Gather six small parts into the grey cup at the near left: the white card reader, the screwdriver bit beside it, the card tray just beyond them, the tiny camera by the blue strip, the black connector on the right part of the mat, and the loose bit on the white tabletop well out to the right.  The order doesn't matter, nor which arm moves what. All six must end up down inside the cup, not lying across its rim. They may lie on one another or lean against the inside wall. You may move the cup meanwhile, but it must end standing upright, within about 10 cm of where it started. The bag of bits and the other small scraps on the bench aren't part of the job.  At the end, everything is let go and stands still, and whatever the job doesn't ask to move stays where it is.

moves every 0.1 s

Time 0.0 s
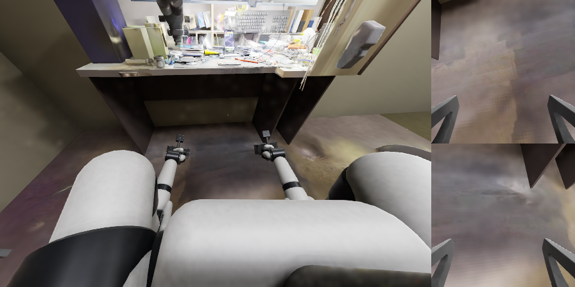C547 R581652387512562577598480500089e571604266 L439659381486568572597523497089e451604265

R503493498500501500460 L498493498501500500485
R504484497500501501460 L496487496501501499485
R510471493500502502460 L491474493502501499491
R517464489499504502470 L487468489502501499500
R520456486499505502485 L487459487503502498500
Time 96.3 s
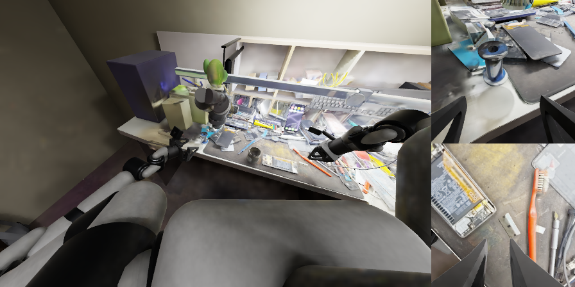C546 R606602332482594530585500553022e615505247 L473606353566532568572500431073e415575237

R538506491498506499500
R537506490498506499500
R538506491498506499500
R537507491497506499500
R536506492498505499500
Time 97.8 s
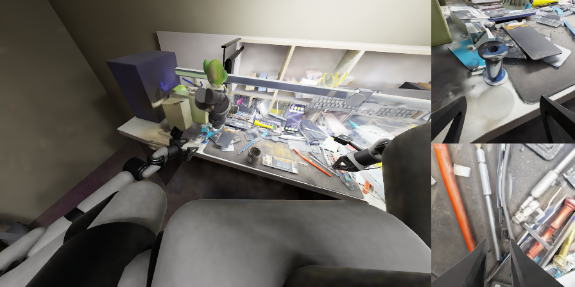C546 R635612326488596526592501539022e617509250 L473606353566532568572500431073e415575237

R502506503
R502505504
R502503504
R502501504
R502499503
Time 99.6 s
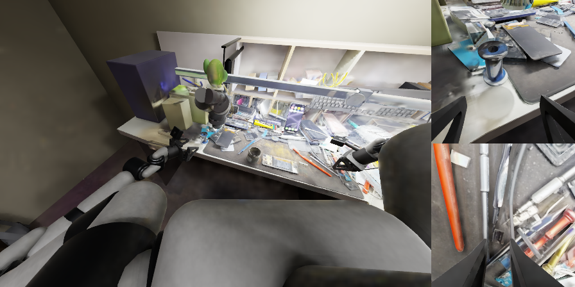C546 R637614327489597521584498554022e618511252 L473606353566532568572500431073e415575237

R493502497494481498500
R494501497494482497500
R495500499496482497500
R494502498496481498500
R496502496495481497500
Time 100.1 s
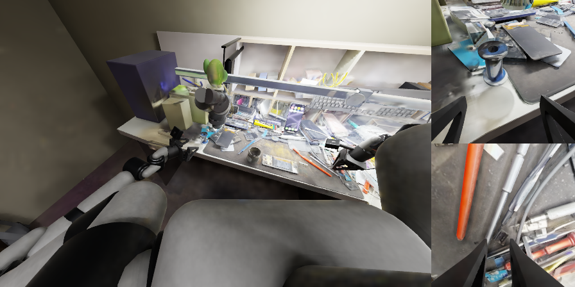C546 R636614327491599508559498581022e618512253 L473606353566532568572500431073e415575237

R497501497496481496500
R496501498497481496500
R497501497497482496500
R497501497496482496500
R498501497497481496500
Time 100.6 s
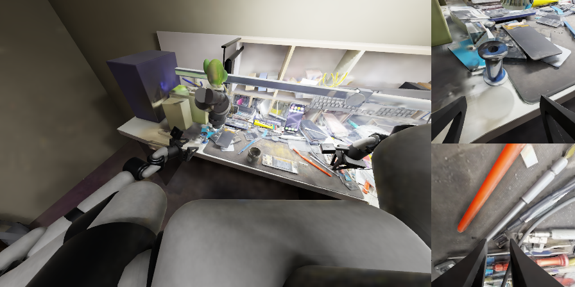C546 R635614327498600502528498596022e618513253 L473606353566532568572500431073e415575237

R499501497498481496500
R500501496498482495500
R501500497498482494500
R501500498498482495500
R501501498499482495500
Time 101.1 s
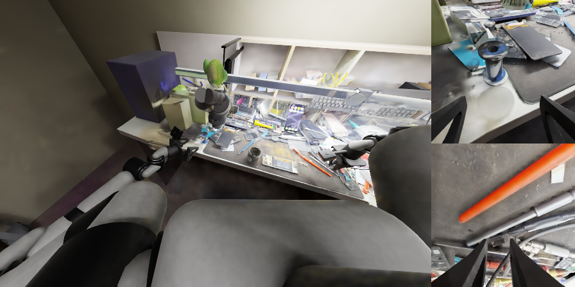C546 R635615327507600501494499600022e618513254 L473606353566532568572500431073e415575237

R502501498500482494500
R503500499500482494500
R502500500500485496500
R502500500501487497500
R502500499500493498500
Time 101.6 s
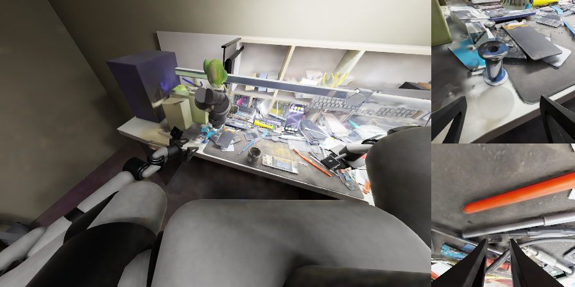C546 R636616327513599505468499595022e618513254 L473606353566532568572500431073e415575237

hold
hold
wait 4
R502501497
R503503496
R503504498
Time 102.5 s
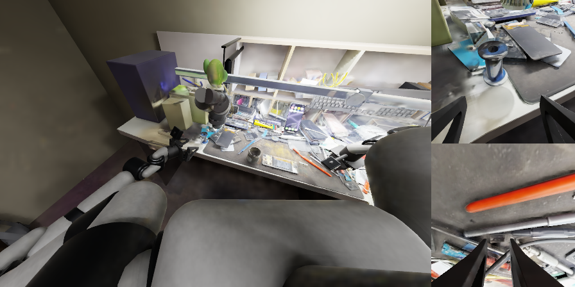C546 R636616327514599505467500594022e618513254 L473606353566532568572500431073e415575237

R502504500
R503504501
R502504502
R499504503
R497505503
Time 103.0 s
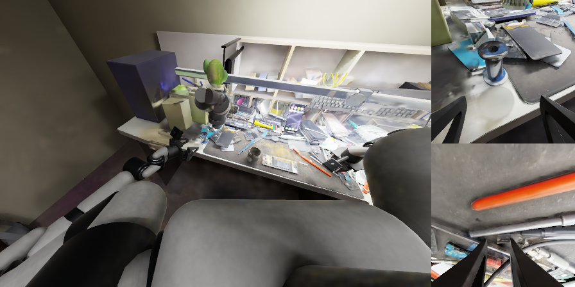C546 R638618326515599504467501594022e619514254 L473606353566532568572500431073e415575237

R498504503
R498505503
R498504502
R498504502
R498504502
R498504502
R498504502
R498504502
R498504502
R498504502
R498504502
R498504501
R498500501
R498496502
R497496503
R496497503
R497498503
R498498503
R498498503
R499498502
R499498502
R499498502
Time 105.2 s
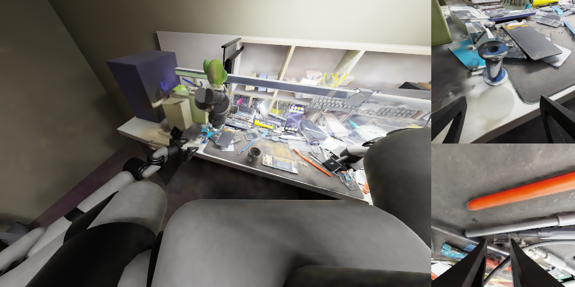C546 R638618327515599504467501594023e619514254 L473606353566532568572500431073e415575237

R498499502
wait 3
R498500501
R498500502
R499501502
R499503501
R500504500
R501505500
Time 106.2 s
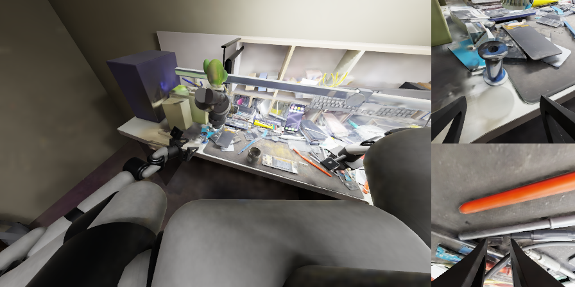C546 R637618328514599505467500594023e619515255 L473606353566532568572500431073e415575237

R501504500
R500504499
R500503498
R500503498
R500503497
R500502497
hold
R500498499
R500495500
R501495497
R502495494
R501496494
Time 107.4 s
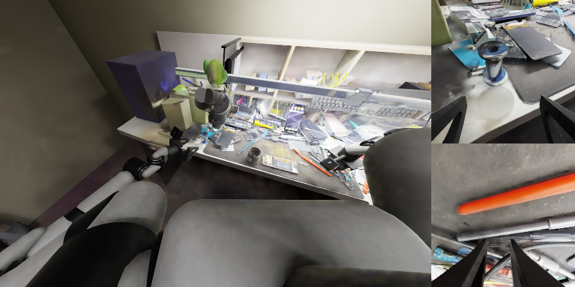C546 R637618328514599505467500594023e619515255 L473606353566532568572500431073e415575237

R501499496
R501501499
R501503499
R502504498
R501504498
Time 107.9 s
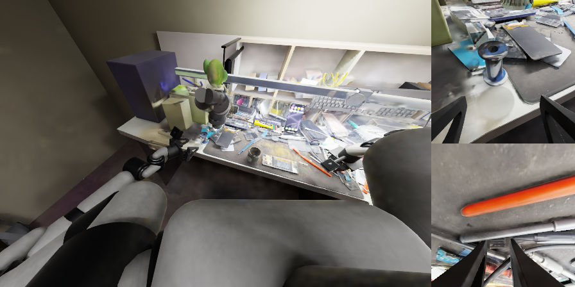C546 R637619327515599506466500594023e619515255 L473606353566532568572500431073e415575237

R500502498
R500502498
R500502498
R500502498
R500502498
R500501498
R500501498
R500501498
R499501498
R500502498500500500495
R500501498500500500495
R500501498500500500492
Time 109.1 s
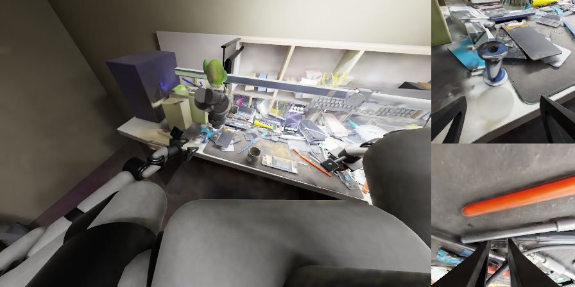C546 R638619327515599506466500594018e619515255 L473606353566532568572500431073e415575237

R500501498500500500492
R500500497500501500493
R501500497500501500494
R501500497500501500495
R501500498500500500495
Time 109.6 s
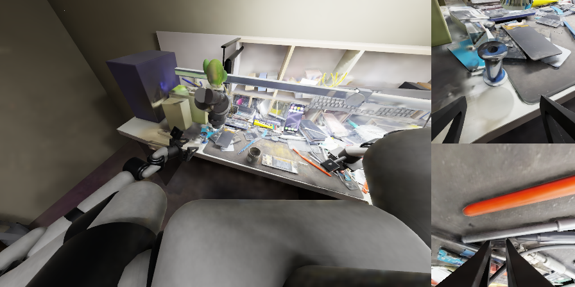C546 R638619327515599505466500594014e619515255 L473606353566532568572500431073e415575237

R501498498500500500506
R500496498
R501493498
R500491498
R498488497
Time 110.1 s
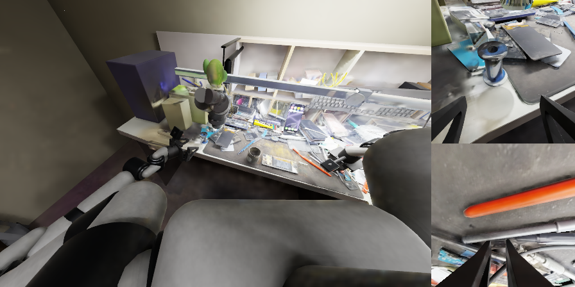C546 R637618327515599505466500594014e619514254 L473606353566532568572500431073e415575237

R498484497
R495480497
R493478495
R496485496
R502491498
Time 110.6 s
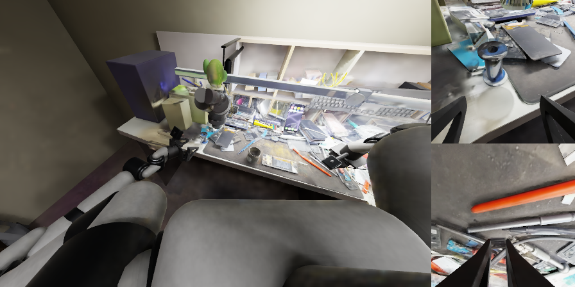C546 R633612326514599506464499593014e617509252 L473606353566532568572500431073e415575237

R503496498
R502496497
R502496497
R503497498
R501498500
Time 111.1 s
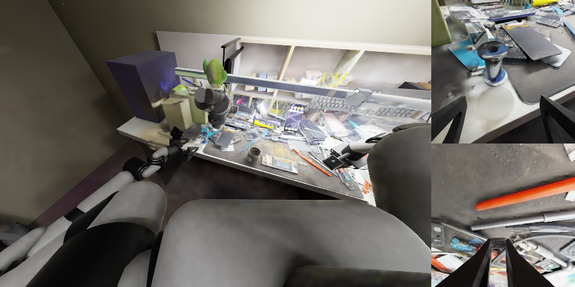C546 R634612326514599506466500594014e617509252 L473606353566532568572500431073e415575237

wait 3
R488496501499504502500
R476492503499507504500
R465489507499508506500
R464489507499509506500
R463489507499509507500
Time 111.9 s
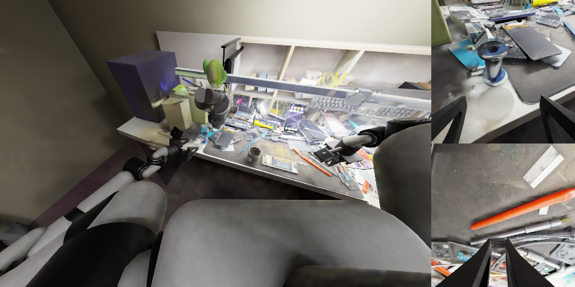C546 R623607327508600501481500598014e617507251 L473606353566532568572500431073e415575237

R461490507499508507500
R461490508500508507500
R460490508500509507500
R474494506500505504500
R474495506501504504500
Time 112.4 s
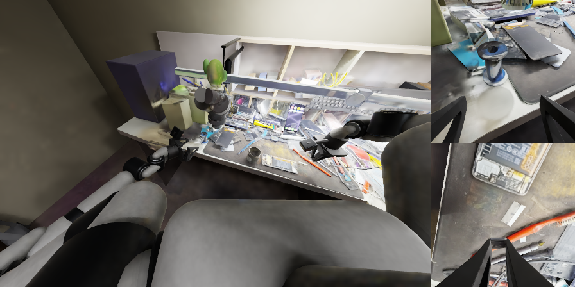C546 R607603329499600500496500600014e617507251 L473606353566532568572500431073e415575237

R468494506500507506500
R459491508500509507500
R472494507501504505500
R473494508502504505500
R468494509502508506500
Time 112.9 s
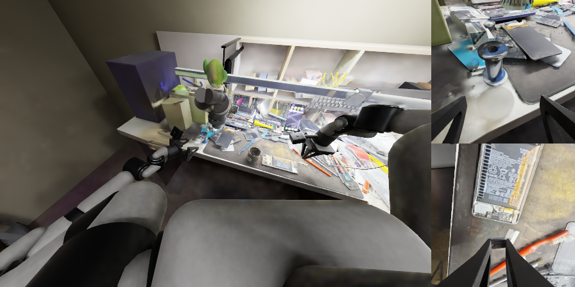C546 R595601331491600500508501600014e617509252 L473606353566532568572500431073e415575237

R459493511502509507500
R470495508502504505500
R473496509502504504500
R468495510502508505500
R458494512503508507500
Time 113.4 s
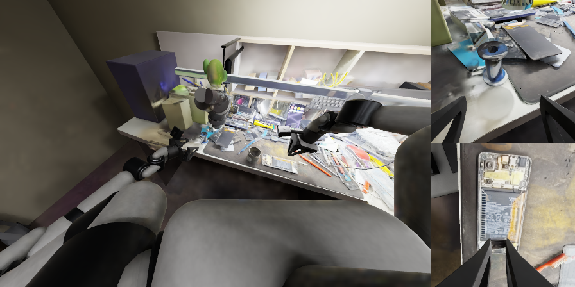C546 R581599334483598503524501597014e618514257 L473606353566532568572500431073e415575237

R471495510503504505500
R474496510503504504500
R468495511503508505500
R458494513504508507500e494509521
R470494510504504504500e494502514
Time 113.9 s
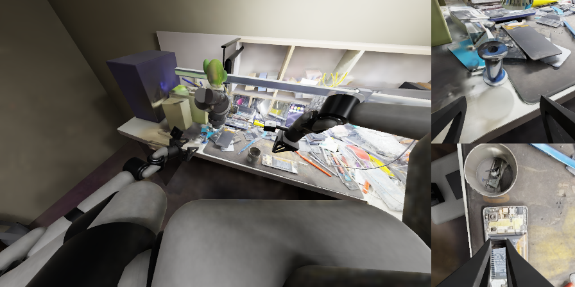C546 R563598337473596508536502593014e617520264 L473606353566532568572500431073e415575237

R475493511504505503500
R470493514505508504500
R460493514504509506500
R463501512504507506500
R471509509503506505500
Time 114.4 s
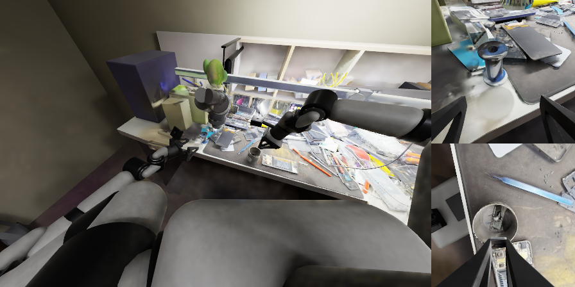C546 R549598341468593518549500587014e615526272 L473606353566532568572500431073e415575237

R483510506502504503500
R491510505e496504507
R498511505e497500504
R499511504
R497505505
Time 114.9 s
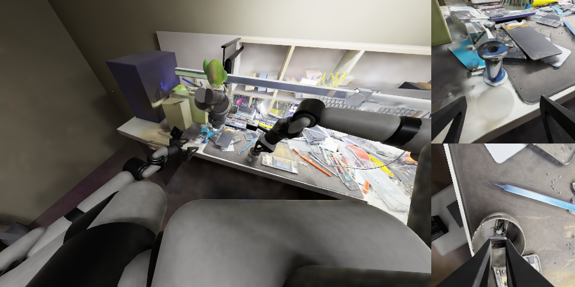C546 R546603342467593519551501586014e614529275 L473606353566532568572500431073e415575237

R498507503
R498507503
R498507504
R498507504
R498507504
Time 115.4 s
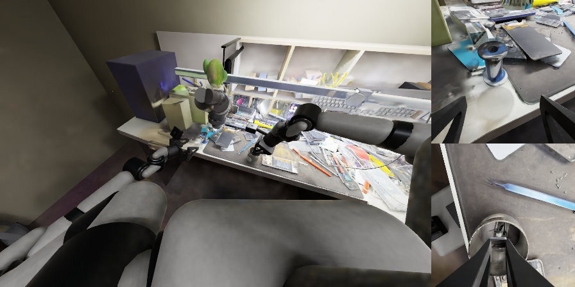C546 R546607342467593519551501586014e613531275 L473606353566532568572500431073e415575237

R498507504
R498503504
R498501504e498497502
R498499504
R498497505
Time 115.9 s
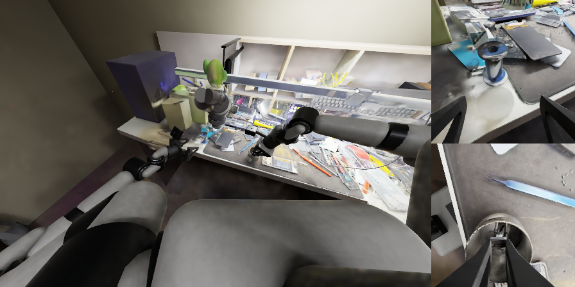C546 R546609341467593518551501586014e613531276 L473606353566532568572500431073e415575237

R498497505
R498498504
R498498503
R498498502
hold
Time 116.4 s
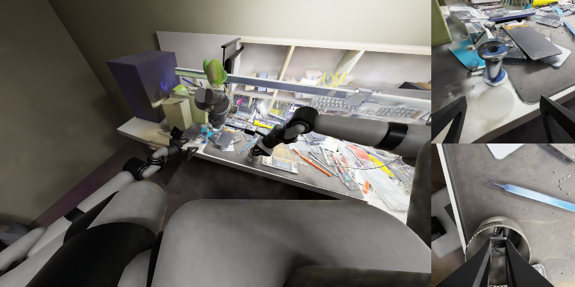C546 R545609342467592519551500586014e613531276 L473606353566532568572500431073e415575237

hold
hold
hold
R501499500500500500514 L507500498500501501500
R500500500500500500508 L514499495500503501500
R501486499 L524498492500505501500
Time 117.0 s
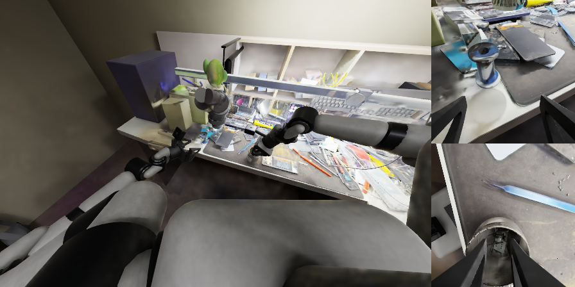C546 R545608342467592519551500586023e613531275 L477606352568532566570500428073e415575238

R502472499501500501500 L528497492500506501500
R512465499502506503500 L531497491499506501500
R524467499503511504500 L531496492500506502500
R522482499502509502500 L520495496500504501500e496492512
R524492498502511502500 L521496496500504501500e497493514
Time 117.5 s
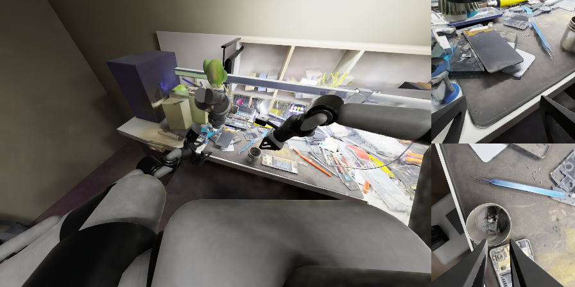C546 R551596342464590527560500580022e616521267 L491606347574534558562499422073e415575242

R527496499503516504500 L528497494500506502500
R536498497503519503500 L534497492500507502500
R537501495503519503500 L535494494501506501500
R535502493503519503500 L536494494501507501500
R534501494503519503500 L536496495500507501500e509504520
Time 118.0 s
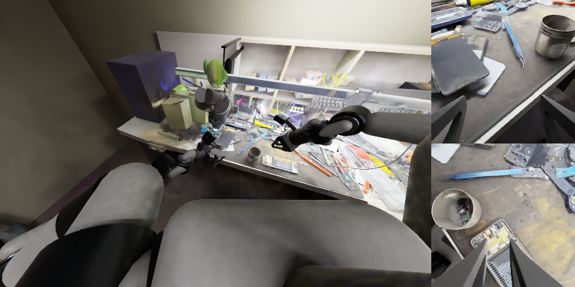C546 R567594343470584545582499557022e617514256 L509607342579538548552500415073e418578249

R534500495503518503500 L536496496500507501500e509502523
R534500495504518503500 L533497498501507502500
R529500495503516502500 L533497499501506501500
R522500495502512501500 L533498497500506501500
R512500496501507501500 L523498498500505500500e507499518
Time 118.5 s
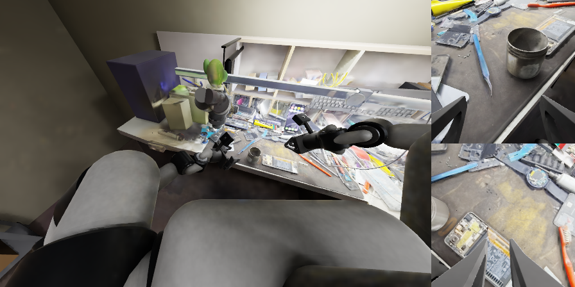C546 R580594342480579557594499535022e616508249 L526607339583539539542500409073e424582258

R505502496 L518497500501504500500e504494518
R501502497 L515499501501503501500
R500501497 L515499500501502501500
R500501497 L515498499500502500500
R500501497 L509499499e502494511
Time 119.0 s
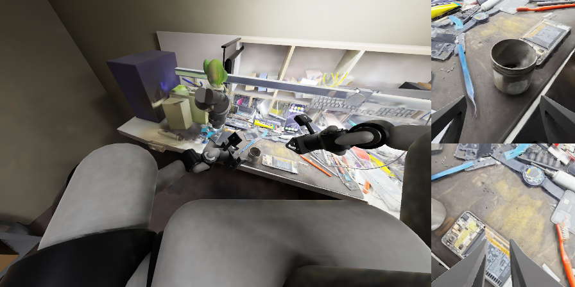C546 R581594342480579558594499534022e616508249 L533607338585540534538500407073e426581263

R500501497 L507500500500502501500e499491512
R500500498 L506498501
L507498501
L509500498500502500500
L508499500e502495510
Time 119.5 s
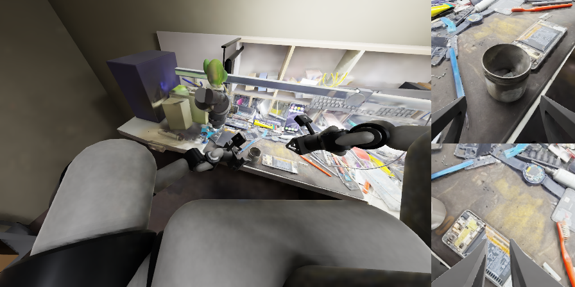C546 R581594341480579558594499533022e616508249 L536608338585541532535500406073e427580267

L505499501e500492510
L503498501
L501498502
hold
hold
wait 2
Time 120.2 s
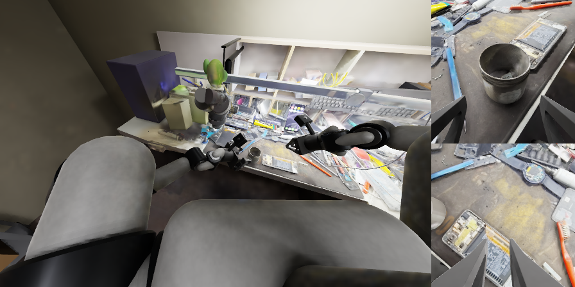C546 R581594341480579557594499533022e616508249 L537608338585541532535501406073e428579269

hold
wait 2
L507501503
L515503505
L520504506
L521505507
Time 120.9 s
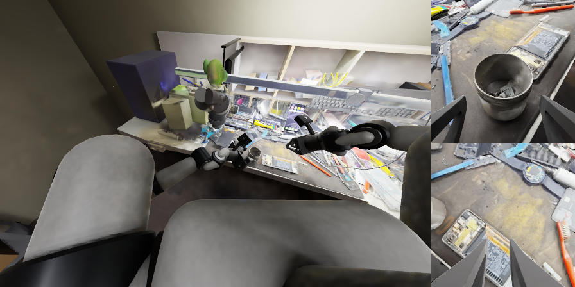C546 R581594341480579557594499533022e616508249 L543609340586540532534500406073e432582271

L520505507
L518504506
L512502504
L504501502
hold
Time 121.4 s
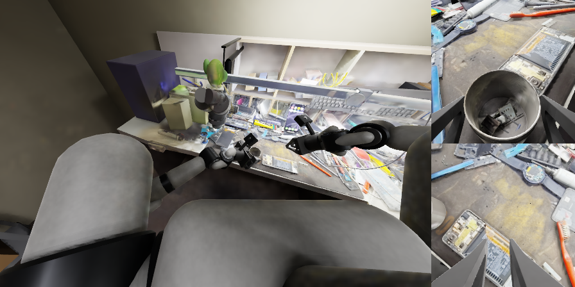C546 R581594341480579557594499533022e616508249 L549611342586540532534500406073e438585274

L499501501500500501495
L499501501500500501495
L499501500500500501492
L500500500500500501492
L500500500500500501492
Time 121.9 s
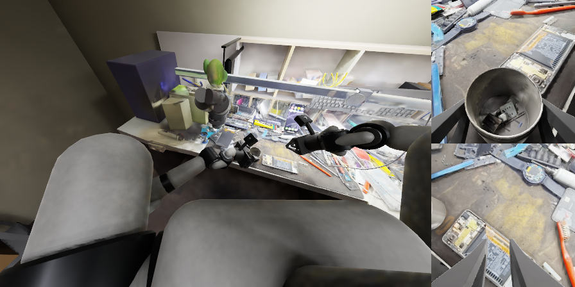C546 R581594341480579557594499533022e616508249 L549611342586541532535501406061e438585274

L500499500500500500492
L500499500500500500492
L500499500500500500493
L500499500500500500494
L500499500500500500495
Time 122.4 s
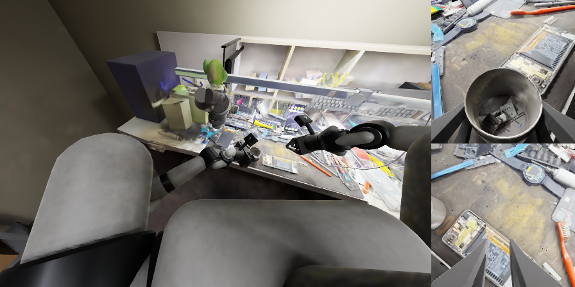C546 R581594341480579557594499533022e616508249 L549611342586541532535501406055e438585274

L500499500500500500506
L497494499
L495488498
L494483498
L493484500
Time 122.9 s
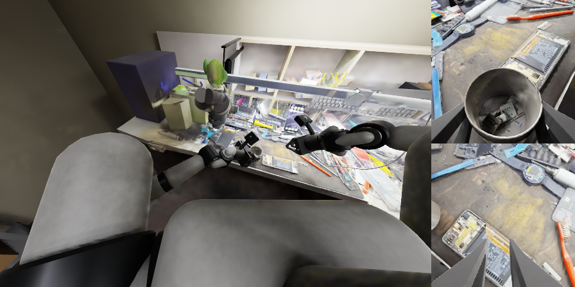C546 R581594341480579557594499533022e616508249 L549607340586541531534500406055e437584274

L494490502
L497494503
L498498502
L498498502
L498498502
L499497502
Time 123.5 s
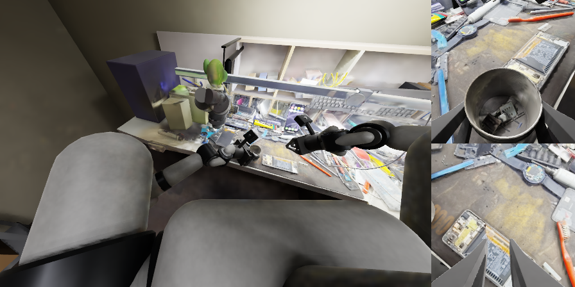C546 R581594341480579557594499533022e616508249 L547606341586541531534501406055e435583274

L500498501
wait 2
L487499501500497500500
L475499502500494500500
L465502502500492500500
L464505499499492500500
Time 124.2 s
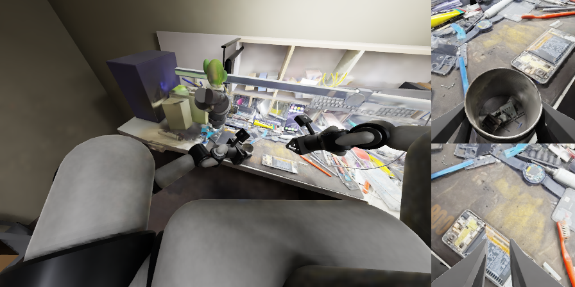C546 R581594341480579557594499533022e616508249 L537605342583541539542502409055e429580270

L464503500499492500500e475481486
L464503500499492500500e475476488
L462503501499492501500
L462500502500492501500
L477502499500496500500
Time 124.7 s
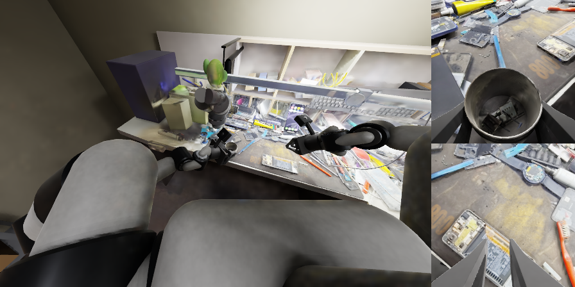C546 R581594341480579557594499533022e616508249 L519605344576541550554502416055e418570263

L477504499499495500500
L470502501499493499500e484471495
L463502502500492500500e481462495
L475504501499495502500
L475503503499495501500
